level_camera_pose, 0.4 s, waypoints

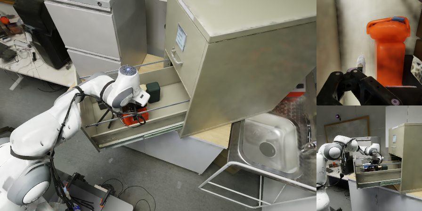R -130 882 528, -4 100 3, -30 -4 95, 80. Camera 1115, 1 83 56, 100 -2 0
R468721382496600503470496595080

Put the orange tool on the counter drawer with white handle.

R466724384496600503468495594080
